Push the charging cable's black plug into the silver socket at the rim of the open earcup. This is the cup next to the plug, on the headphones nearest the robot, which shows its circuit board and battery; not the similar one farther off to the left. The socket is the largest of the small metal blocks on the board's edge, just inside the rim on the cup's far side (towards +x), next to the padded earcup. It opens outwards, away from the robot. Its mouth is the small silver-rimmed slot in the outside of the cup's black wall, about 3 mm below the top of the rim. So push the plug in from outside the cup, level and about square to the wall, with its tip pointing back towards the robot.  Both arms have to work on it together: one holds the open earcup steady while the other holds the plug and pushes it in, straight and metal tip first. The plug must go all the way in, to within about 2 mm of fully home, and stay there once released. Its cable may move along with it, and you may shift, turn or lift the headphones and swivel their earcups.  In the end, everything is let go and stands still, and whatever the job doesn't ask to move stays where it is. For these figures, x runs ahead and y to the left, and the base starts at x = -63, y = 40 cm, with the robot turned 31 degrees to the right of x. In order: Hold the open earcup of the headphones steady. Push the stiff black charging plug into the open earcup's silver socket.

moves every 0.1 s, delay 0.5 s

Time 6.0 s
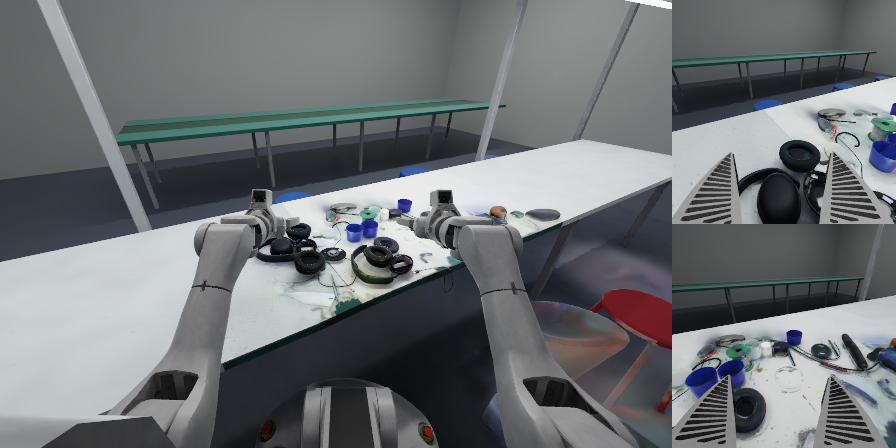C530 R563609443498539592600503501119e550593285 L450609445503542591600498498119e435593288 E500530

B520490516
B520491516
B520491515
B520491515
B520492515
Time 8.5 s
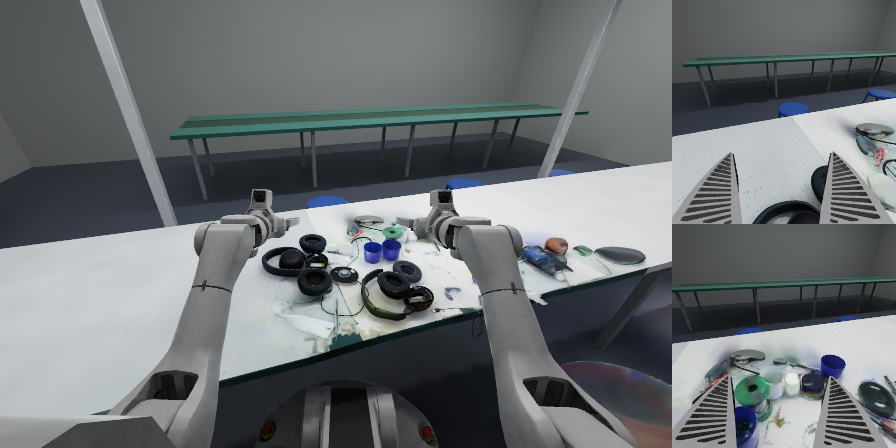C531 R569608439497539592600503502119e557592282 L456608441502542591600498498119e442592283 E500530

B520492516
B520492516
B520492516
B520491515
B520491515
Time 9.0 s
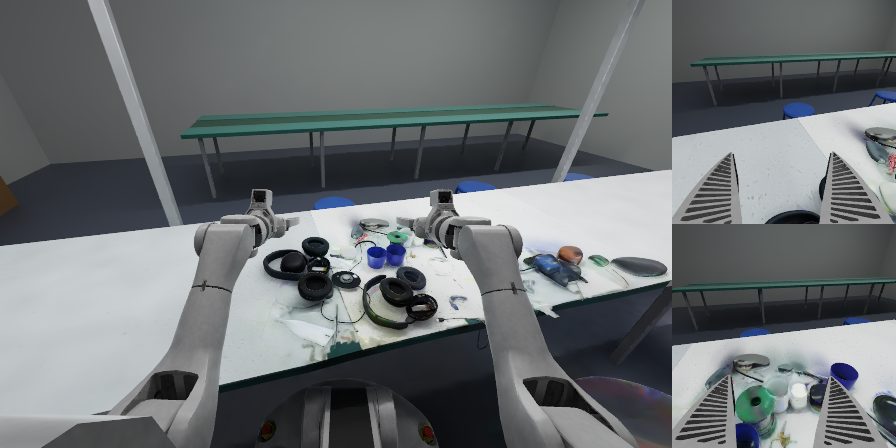C530 R567603440497539592600503502119e555587283 L454603441502542591600498498119e440587284 E500530

B521491515
B521492516
B516494511
B511496507
B507498503
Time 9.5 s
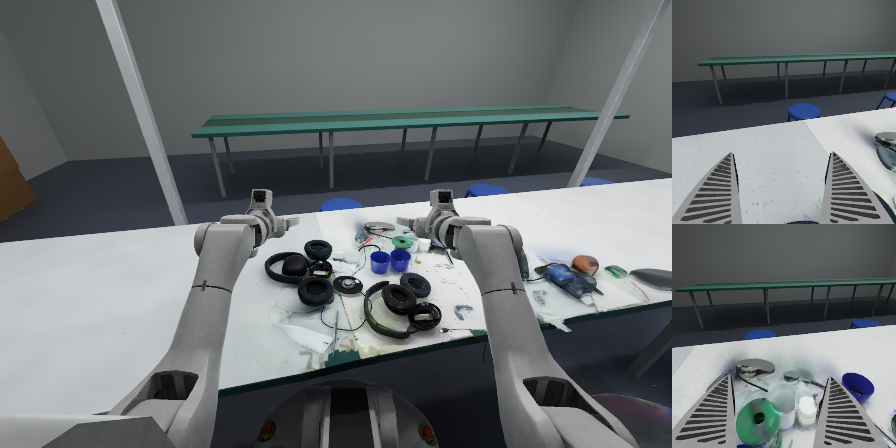C530 R570607446496539592600503503119e560591289 L457607447502542591600498499119e444591289 E500530

hold
hold
hold
hold
R503501492497496498492 L511501490500503501493
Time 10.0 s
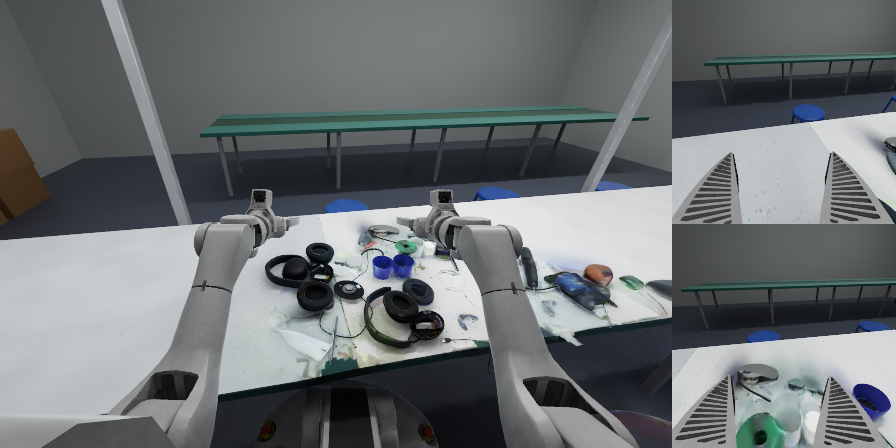C530 R569605444498539592600503501119e556589286 L456605446503542591600498498119e441589288 E500530

R506502484494492497492 L523501480501506502493
R508501480493490496500 L528504474500508502500
R507499487496494497500 L516505482500505502500
R507500487496494497491 L516505482500505502492
R504501483495491497491 L523503477500507502492
R508501481494490495500 L527503473500508502500
R507500488496494496500 L516504482500505502500
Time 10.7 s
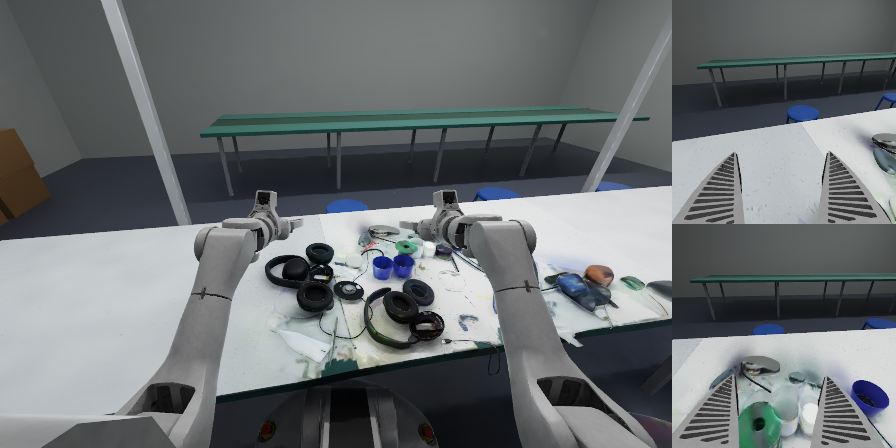C531 R566610434492544589600501509110e558593281 L459608436507541591600500492111e437594280 E500530

R507499487496494497491 L517505482500505502491
R504501482494491497491 L524504478500507502491
R509501480493491495500 L527504474500508502500
R508499488496494496500 L516504482500505502500
R507499488496494497491 L517504482500505502492
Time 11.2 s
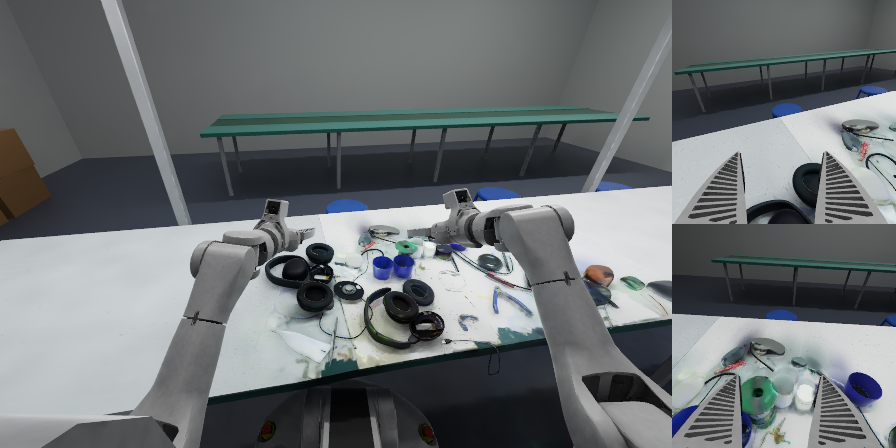C531 R569611427483553583598497522100e572592282 L469609426516541590598503481103e434597273 E500530

R505502483494491497491 L523503477500507502492
R510502481493491495500 L526504474501508503500
R510500488496495496500 L516504482500505502500
R509500488496494497492 L516502483500505502492
R506503482494491497492e530480500 L523502478501507502492
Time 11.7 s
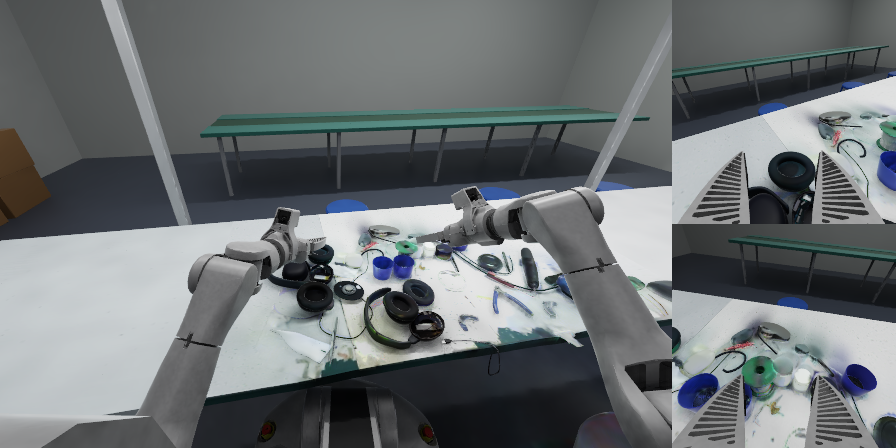C531 R572612419476561575594495535088e585588283 L480610417524540588596506471091e431598267 E500530

R511501481494491495495 L527504474501508503500
R511498490496495496500 L516502483500505502500
R508498490496494497491 L517501483500505502492
R506500485495491497491 L523502478501507502492
R510500483495490495500 L527504474501508502500
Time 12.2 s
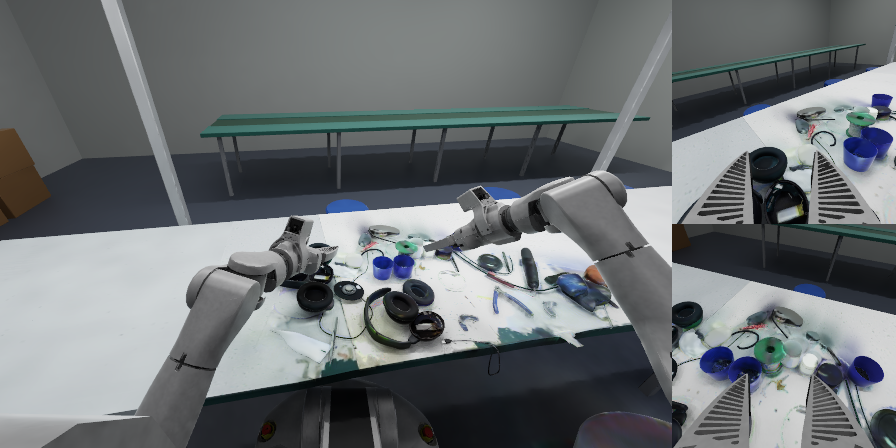C531 R573614411469570565588495548075e597582283 L491610407533541585591509461079e429598262 E500530

R508499490497494497500 L516502483500505502500
R507498491497494497493 L517501483500505502492
R505502486495491496493e516478502 L522502478501507502491
R508500486495490495500e517474503 L527503474501508502500
R509495494498494496500 L517502483501505502500
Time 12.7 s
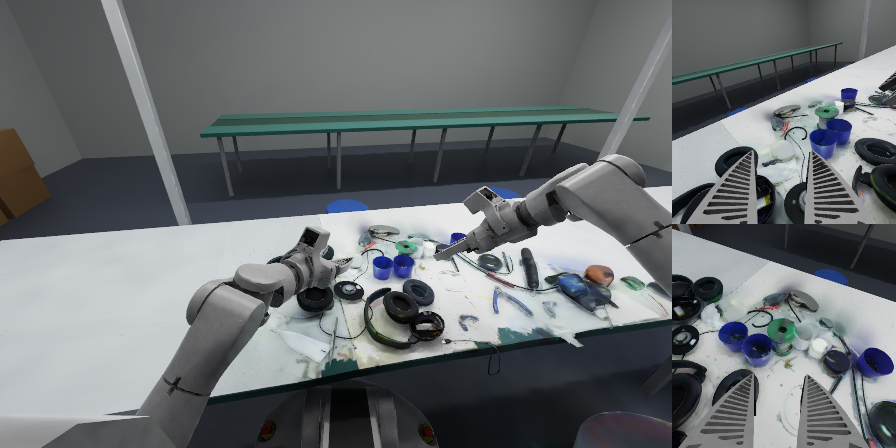C531 R576615402465577553579495561062e608573283 L502611396541541581586513450068e426598258 E500530

R507495494498494497493 L517501484501505502492
R505501489496491496493 L523502479501507502492
R507500489496490495500 L527502475501508502500
R505496495498494496500 L517501484500505502500
R505497495499493496494e507484503 L517501484500505502492
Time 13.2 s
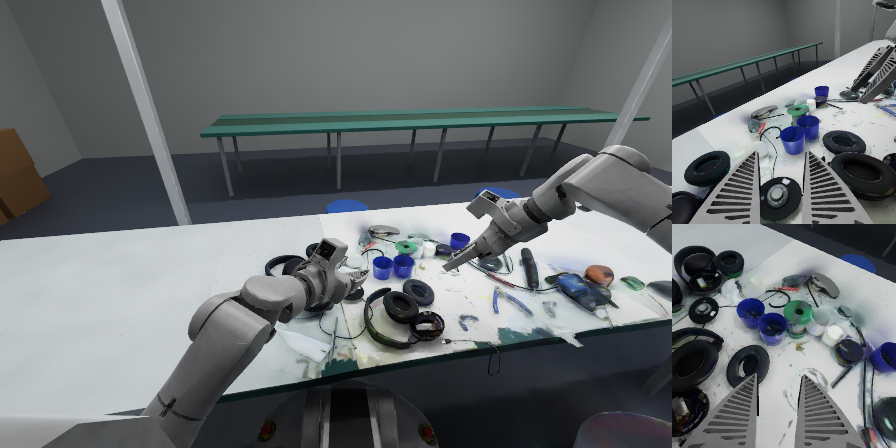C531 R578617395464584541570496571055e615564283 L513612386548542577580515441059e423598256 E500530

R504502491497491495494e507482503 L523502480501506502492
R507498493497490495500 L527502476501507502500
R504494499499493497500 L517500486501505501500
R502498498499493497495 L516501487501505502492
R502503493498491495495e503487504 L523503481501507502492
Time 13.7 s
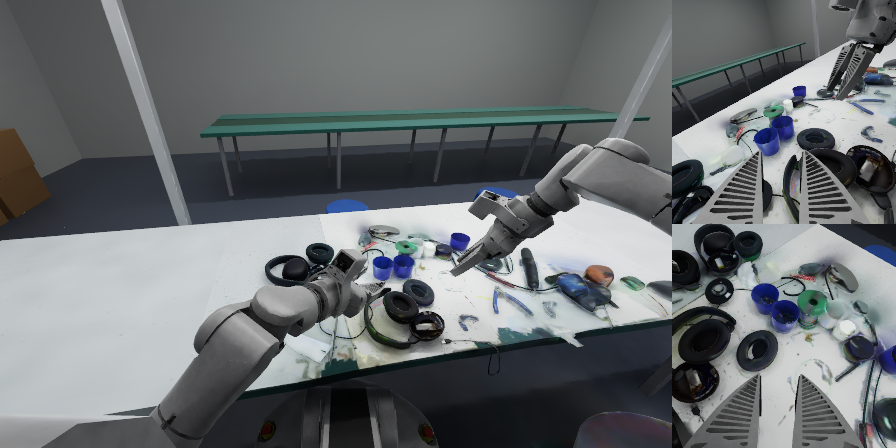C531 R580619390464588530559497581046e618558285 L524614376555543572573518434049e422597256 E500530

R502503492498489494500e503484505 L527503477501508502500
R503494501501493496500 L517501487502504501500
R502496501500493497500 L518502488502504501492
R501504495498490495500 L524507483501506501492
R500505495498489494500e499488507 L527509481501507502500
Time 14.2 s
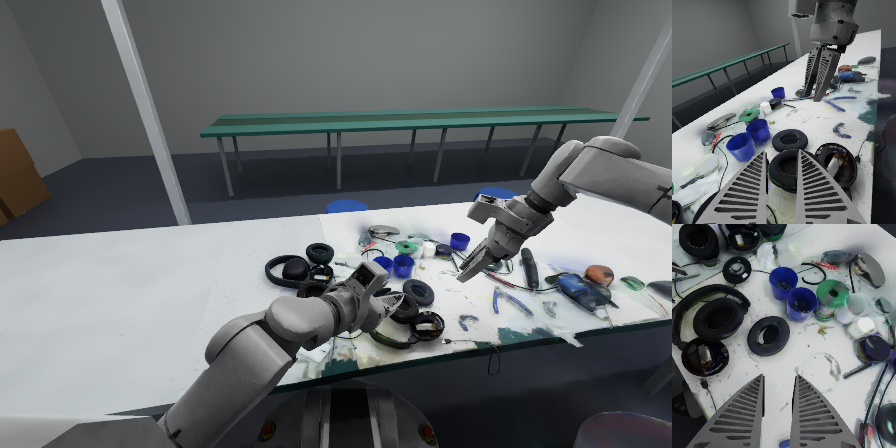C531 R581621385467593519546498589037e619553287 L535616366561544566565520426036e422597257 E500530

R498502498499493497500e502486505 L516505489501504501500
R499494506502493497494 L516510493501503500495
R501499502501491496494 L520516493500503500495
R499503498499491496500 L520517492500503500500
R499503498499493496500e500489505 L516512496
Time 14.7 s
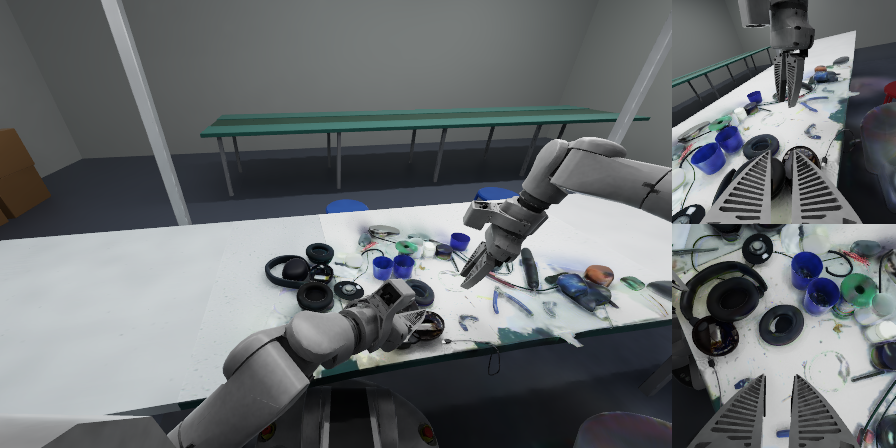C531 R582624381473596511531498595035e620549289 L547619356567545560556523420025e423597259 E500530

R498502499500495498500e502486503 L510507498
R499497504502491496500 L505501500
R500503500500485493500 L502498501
R497504498499489495500 L501498501
R497504499499491495494e497489507 L500498501
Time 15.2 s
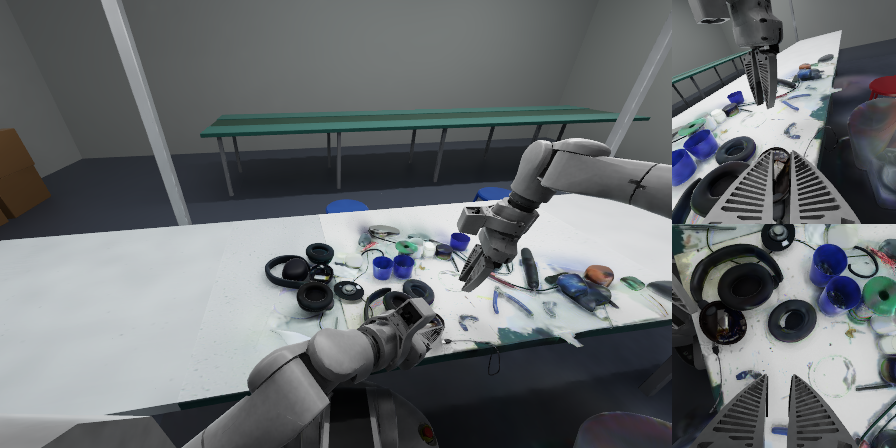C531 R582626380478597506518498598029e619546292 L556626351570545555551523417021e425598260 E500530

R500506497499489494494e498486507
R497498504501489495500
R498499503501490495500
R499504498499490495500
R498506496499490495500e497488507
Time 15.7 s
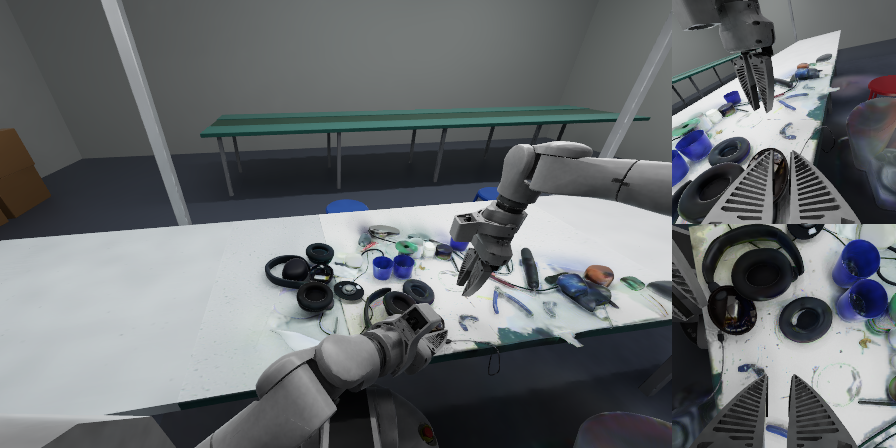C531 R582629378486599501501499600028e618542294 L558627350570545555551523417021e427598260 E500530

R498505497499491496500e498485506
R497494506501495499500
R497495505
hold
hold
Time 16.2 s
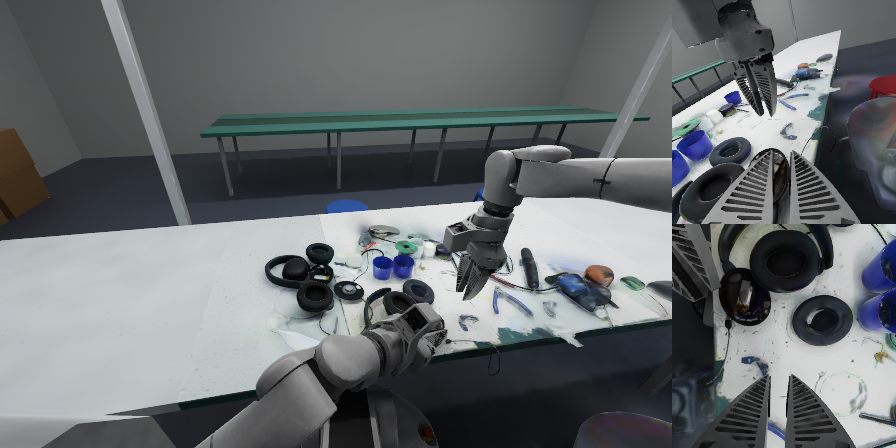C531 R582633376496600498484502599023e616539297 L558627351570545556551523417021e427598260 E500530

hold
L505507501501501500500
L509513502
L507514502500501501500
L504511503
L502510503
L501511502
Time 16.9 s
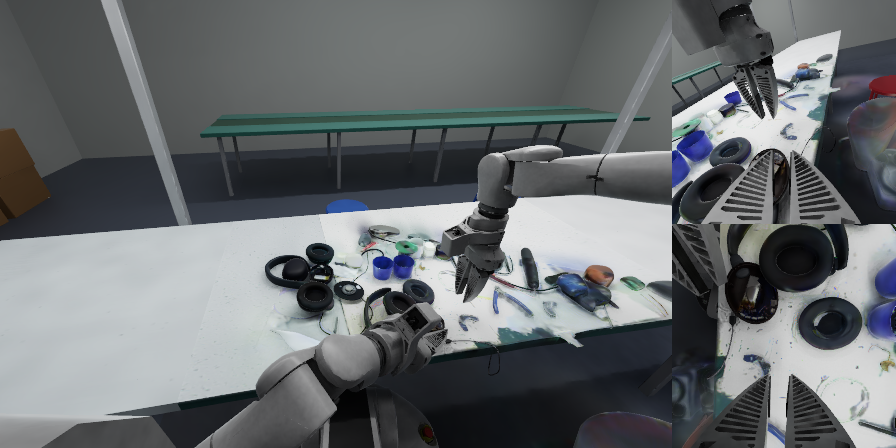C531 R581632377498600497478502598023e616536299 L558627351570544556551524417021e427598260 E500530

L501508501
L500507501
L500507501
L499509502
L499509502
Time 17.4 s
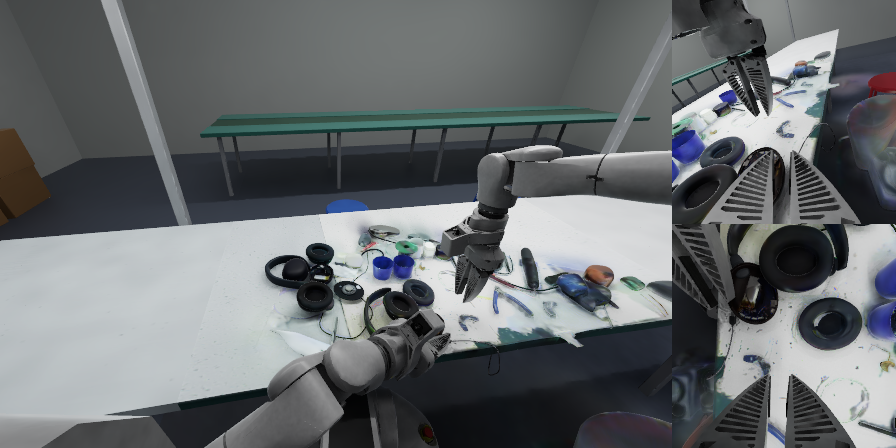C531 R581632377498600497478502598023e616536299 L561632352571544555550525417021e428598261 E500530

L499506501
L499503500
hold
hold
hold
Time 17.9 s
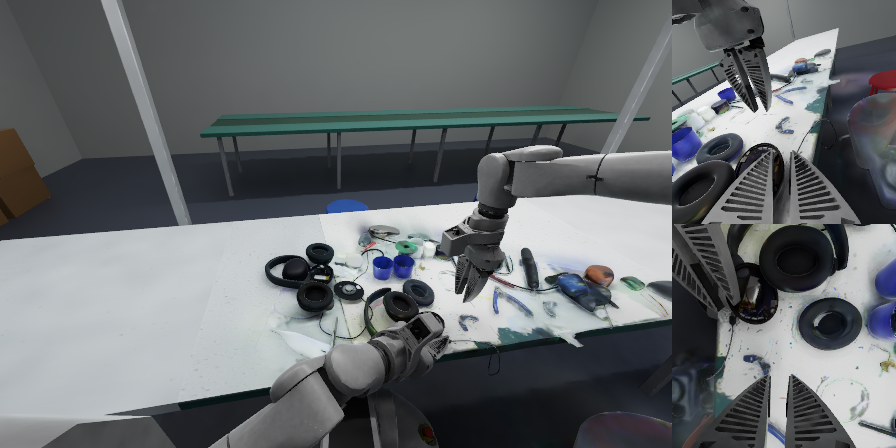C531 R581632377498600497478502598023e616536299 L561635353571544555549525417021e429598261 E500530

hold
hold
hold
L500500500500501500490
L500500500500501500490
